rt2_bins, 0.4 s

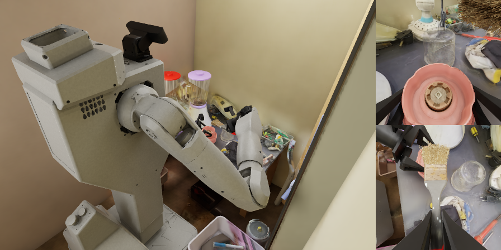R 575 -130 178, 20 57 -80, 95 -32 1, 15. L 608 29 69, 73 -57 -37, -62 -79 1, 83. Camera -423 -666 964, 63 53 -56, 64 -77 0

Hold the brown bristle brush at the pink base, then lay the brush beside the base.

0 128 128 127 128 128 128 255 129 128 130 128 128 128 123
